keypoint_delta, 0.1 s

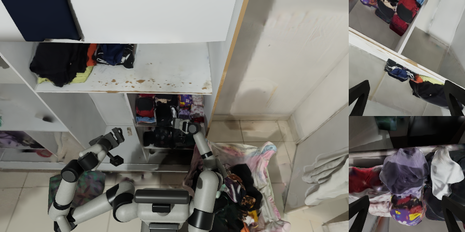R 65 1217 705, 8 81 59, -99 0 13, 89. L -274 829 420, 6 60 80, -87 43 -26, 89. Camera 920, 0 85 53, 100 0 0

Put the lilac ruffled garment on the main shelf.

R504508524499502498499500499
